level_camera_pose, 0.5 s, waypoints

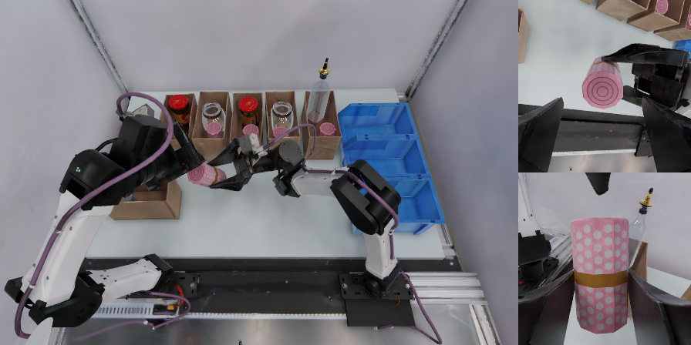R -135 693 403, -93 -22 -30, -26 -19 95, 56. L -185 603 376, 15 71 69, 88 -42 24, 86. Camera 951, -2 86 51, 100 2 0
R466673351407478470474481595056 L454651344515571569588458524086

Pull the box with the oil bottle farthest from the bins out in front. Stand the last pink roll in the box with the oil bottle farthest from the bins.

R466673351407478470474481595044 L459659348515570570587457524085
